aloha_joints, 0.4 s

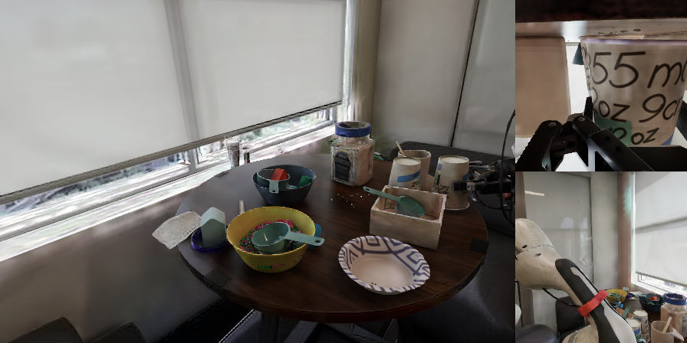R joints -17 2 -33 -144 90 97 -143, 480 -171 68, 80 58 -12, -58 81 4, 74. Camera 300 616 401, 68 -62 -38, -69 -72 -7
[-0.295, 0.036, -0.571, -2.517, 1.566, 1.698, -2.495, 0.83]

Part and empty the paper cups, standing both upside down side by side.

[-0.301, 0.080, -0.576, -2.508, 1.608, 1.657, -2.560, 0.84]
